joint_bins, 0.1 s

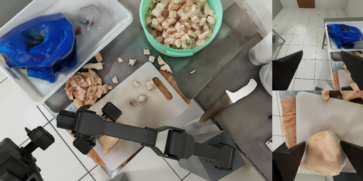R joints 49 132 113 -74 0 28, 285 98 105, -4 -4 -100, 36 -93 2, 75. L joints 12 71 75 -44 -1 -1, 348 307 340, 74 17 -65, 23 -97 0, 86. Camera 180 15 1226, 15 -8 -99, -48 -88 0

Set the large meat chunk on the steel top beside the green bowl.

128 128 130 126 128 128 177 128 128 128 128 128 128 255
